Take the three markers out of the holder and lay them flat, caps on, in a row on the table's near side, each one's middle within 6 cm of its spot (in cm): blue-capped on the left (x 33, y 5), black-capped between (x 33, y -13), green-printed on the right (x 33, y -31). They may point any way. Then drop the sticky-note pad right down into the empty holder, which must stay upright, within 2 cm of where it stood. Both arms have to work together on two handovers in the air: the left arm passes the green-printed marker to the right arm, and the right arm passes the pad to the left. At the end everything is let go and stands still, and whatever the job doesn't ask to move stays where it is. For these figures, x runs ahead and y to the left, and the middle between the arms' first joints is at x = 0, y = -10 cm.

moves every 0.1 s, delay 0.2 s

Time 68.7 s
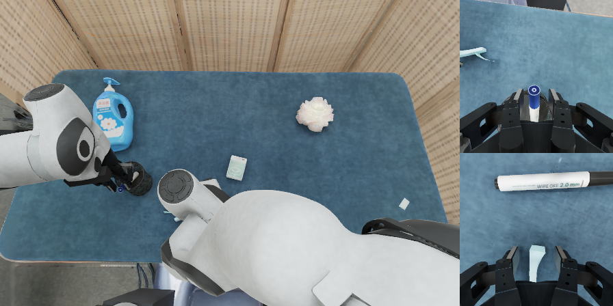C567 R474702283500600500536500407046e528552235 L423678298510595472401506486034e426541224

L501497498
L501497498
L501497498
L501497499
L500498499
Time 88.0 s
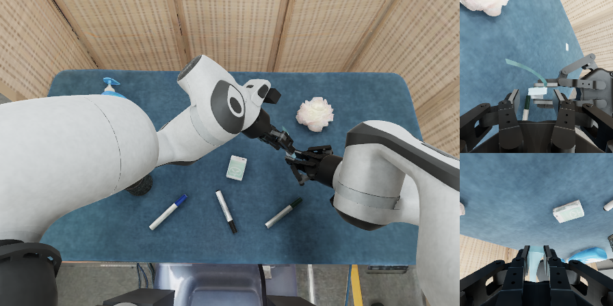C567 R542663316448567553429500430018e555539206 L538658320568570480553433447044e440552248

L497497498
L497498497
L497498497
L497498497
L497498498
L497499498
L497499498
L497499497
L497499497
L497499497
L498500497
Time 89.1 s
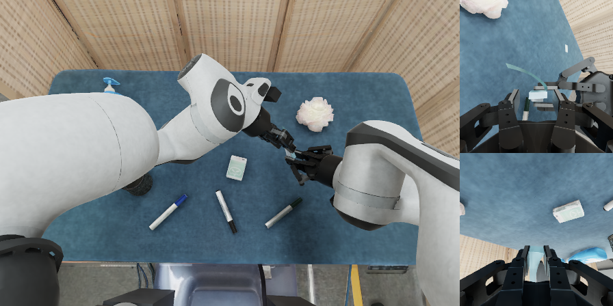C567 R542663316448567553429500430018e555539206 L538657321569570480553433447044e440552248

L498501498
L499501498
hold
hold
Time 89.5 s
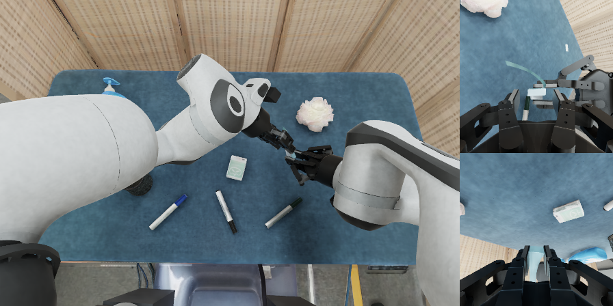C567 R542663316448567553429500430018e555539206 L537657320568570480553434447044e440552247

hold
hold
L500500501501500500460
L500500501501500500460
L500500501501500500460
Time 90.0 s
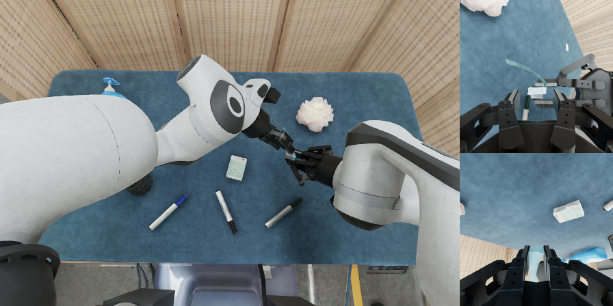C567 R542663316448567553429500430018e555539206 L537657320568570480553434447035e440552247

L500500501501500500473
L500500501501500500482
L500500501501500500482
L500500501501500500482
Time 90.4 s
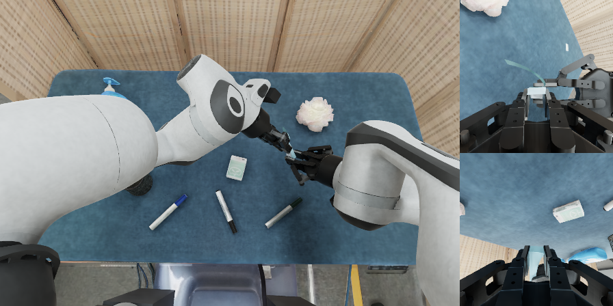C567 R542663316448567553429500430018e555539206 L537657320568571480553434447018e440552247

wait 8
R500500500500500500528
R500500500500500500528
R500500500500500500528
R500500500500500500519
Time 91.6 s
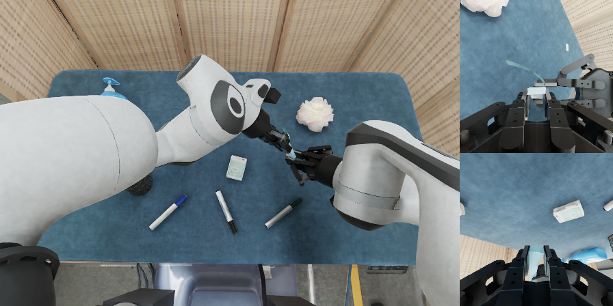C567 R542663316448567553429500430027e555539206 L537657320568571481553434446018e440552247

R500500500500500500507 L501501498
L501501498
L501501498
L501501498
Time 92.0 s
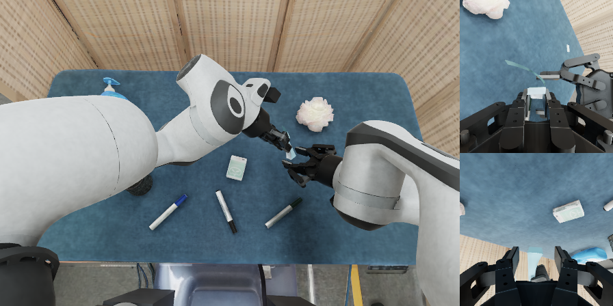C567 R542663316448567553429500430046e555539206 L537658320568571481553435446018e440552247

L501501498
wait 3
R502497498
R504495496
R509489491
R514482486499500499500
R522476481497500497500 L495500500501501500490
R528470478495500495500 L488500499502502500490
R532471479492500492500 L473501497504503501490
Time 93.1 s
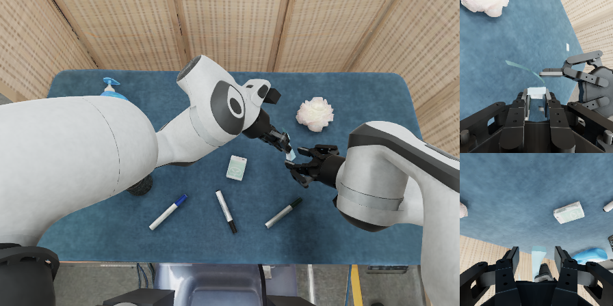C567 R545662315449569552429499430046e556539203 L537658320568571481553435446018e440552247

R534474481491500489500 L459501495507504503490
R527481485492500490500 L458500495507504503490
R524487488492500490500 L452498492508504504490
R522491489490500489500 L450497490508505505490
